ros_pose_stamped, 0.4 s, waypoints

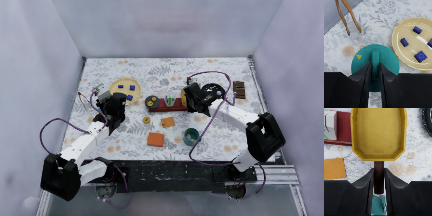R 327 -115 105, 63 8 -77, 13 -99 1, 16. L 304 314 171, 73 57 -39, 62 -79 0, 12. Camera -174 26 968, 50 1 -87, -1 -100 -2
right_pose: {position: {x: 0.3268, y: -0.1147, z: 0.1051}, orientation: {x: -0.940, y: -0.065, z: -0.335, w: 0.019}}
right_gripper: {position: 0.0159}
left_pose: {position: {x: 0.3042, y: 0.3143, z: 0.1711}, orientation: {x: -0.788, y: -0.270, z: -0.523, w: 0.182}}
left_gripper: {position: 0.0120}

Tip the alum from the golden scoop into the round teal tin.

right_pose: {position: {x: 0.3276, y: -0.1138, z: 0.0993}, orientation: {x: -0.941, y: -0.062, z: -0.332, w: 0.026}}
right_gripper: {position: 0.0000}
left_pose: {position: {x: 0.3044, y: 0.3140, z: 0.1714}, orientation: {x: -0.788, y: -0.270, z: -0.523, w: 0.181}}
left_gripper: {position: 0.0000}
